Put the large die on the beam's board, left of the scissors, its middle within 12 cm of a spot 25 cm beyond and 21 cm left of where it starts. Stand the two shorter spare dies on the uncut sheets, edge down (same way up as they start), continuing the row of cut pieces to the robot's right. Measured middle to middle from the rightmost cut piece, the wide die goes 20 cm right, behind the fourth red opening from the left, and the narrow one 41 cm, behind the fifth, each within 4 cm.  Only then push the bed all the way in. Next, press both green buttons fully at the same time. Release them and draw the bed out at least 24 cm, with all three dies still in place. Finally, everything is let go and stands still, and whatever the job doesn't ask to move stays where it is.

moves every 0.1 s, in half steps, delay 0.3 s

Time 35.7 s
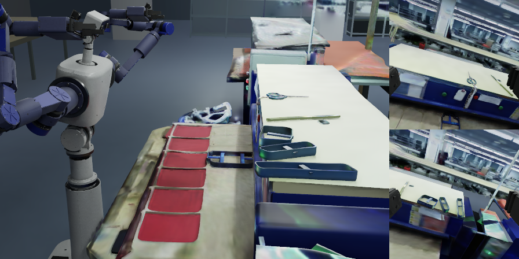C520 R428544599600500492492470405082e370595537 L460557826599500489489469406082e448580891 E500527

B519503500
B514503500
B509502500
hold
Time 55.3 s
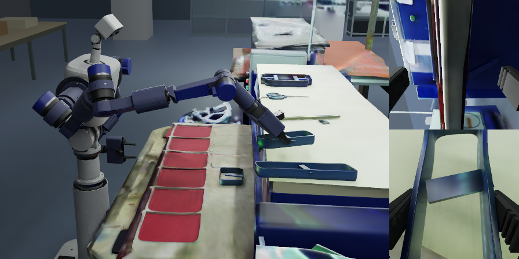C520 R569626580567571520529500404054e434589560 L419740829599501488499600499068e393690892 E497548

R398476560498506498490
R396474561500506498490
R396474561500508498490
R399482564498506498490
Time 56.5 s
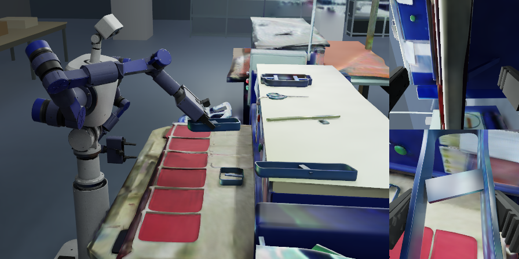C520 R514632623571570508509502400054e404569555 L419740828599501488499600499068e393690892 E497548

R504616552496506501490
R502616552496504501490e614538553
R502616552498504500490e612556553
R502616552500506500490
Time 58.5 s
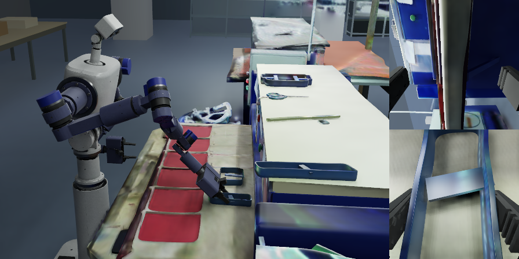C520 R534724664570571492488501401054e471610609 L419740829599501488499600499068e392690892 E497548

R500500500500502500521
R500500500500502500521
R500500500500500500515
hold
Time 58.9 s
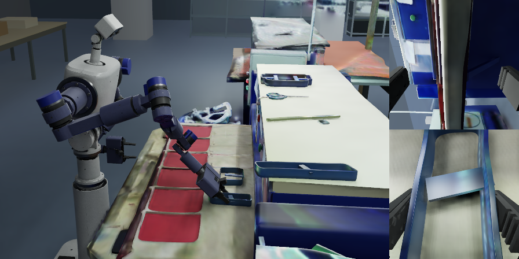C520 R534724664570571492488501401056e472610609 L419740829599501488499600499068e392690892 E497548

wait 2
R490478502 L516500498
R480458503 L532498495
R471434507499500496500 L542498496
R461416508499500494500 L546500495502500498500
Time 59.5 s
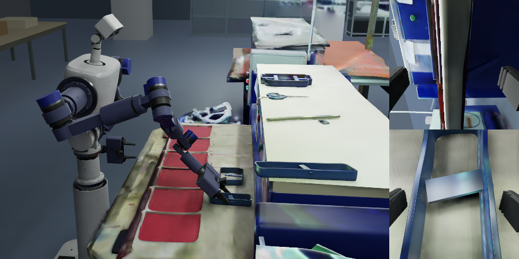C520 R534724664570571492488500401073e471609609 L419740828599501488499600499068e393690892 E497548

R454406515498500484500 L548500495502500498494e506488511
R451400522498500476500 L550498494500500498494e504486514
R461422520497498480500e491440548 L542498496500500500495
R472446515498500486500e490446552 L538500496
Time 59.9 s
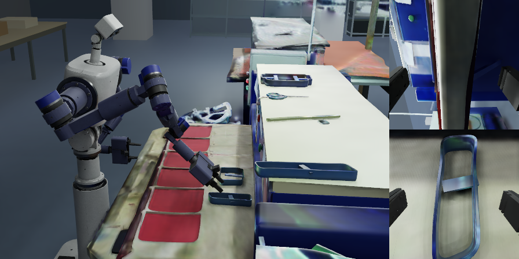C520 R526709665573568491488500401073e470599610 L428740827599500488500600499067e396689893 E497548

R487472508499500492500 L520500499500500500460
R498494502 L504498501500500500460
L500500500500500500460
L502500500500500500466
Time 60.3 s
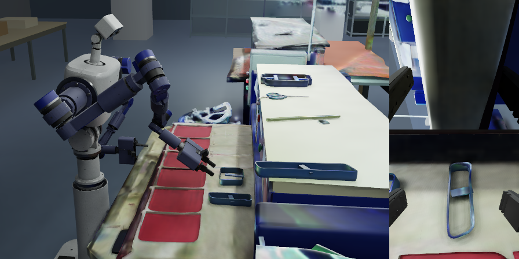C520 R519694669581558490487501401073e468588617 L436740826599500488500600499055e398687895 E497548

L502500500500500500466
L500500500500500500466
hold
hold
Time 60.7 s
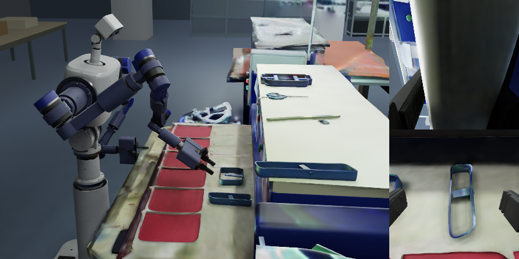C520 R518693669581558491488501401073e468588617 L437739826599500488500600499035e398687895 E497548

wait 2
L506500499
L514500498
L524500496
L532500497
L542500496
L550500495
L560500493
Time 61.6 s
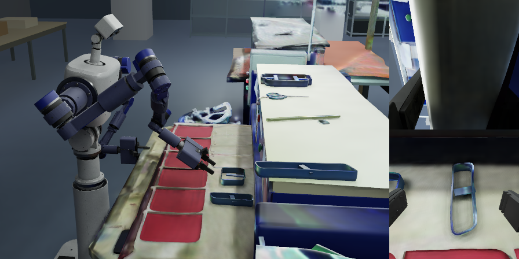C520 R519693670581558491488501401073e468588618 L439739826599500488499600500035e399687896 E497548

L568500492
L577500490
L585500489
L593498486
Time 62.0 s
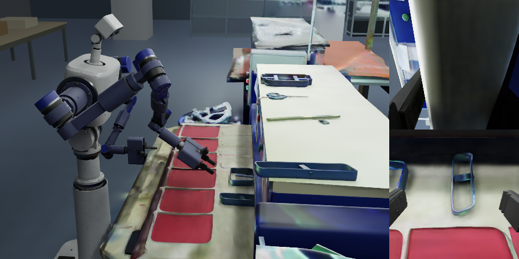C520 R519693670581558491488501401073e468588618 L450739825599500488500600500035e403686896 E497548

L599498487
L595498488e556494494
L593498488e555494492
L585498489
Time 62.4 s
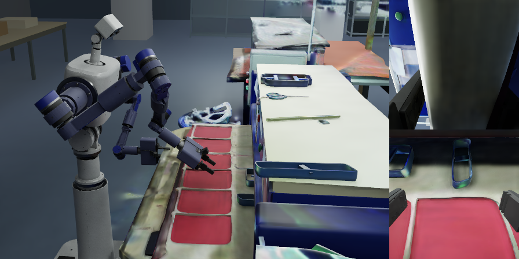C520 R519693670581558491488501401073e468588618 L466739823599500488500600500035e409684897 E497548

L575500489
L567498490
L560498493
L548498495
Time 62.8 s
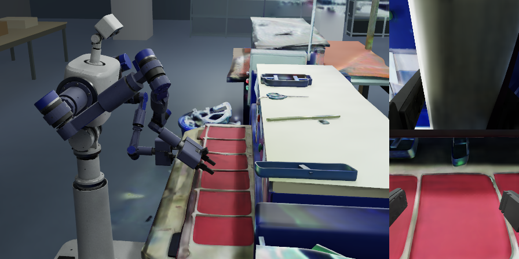C520 R519693670581558491488501401073e468588618 L488739821599500488500600500035e420683895 E497548

L542498494
L532500495
L523500494
L519498495
